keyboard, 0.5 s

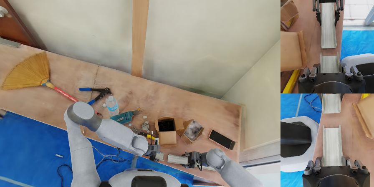R 296 1222 134, -42 90 7, 16 0 99, 50. L 146 1187 158, 46 88 -7, -15 0 -99, 50. Camera 1242, 2 89 46, 100 -2 0

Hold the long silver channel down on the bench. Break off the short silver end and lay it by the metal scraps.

R> d1 f1 s1 x43 L> a3 r11 w1 x42
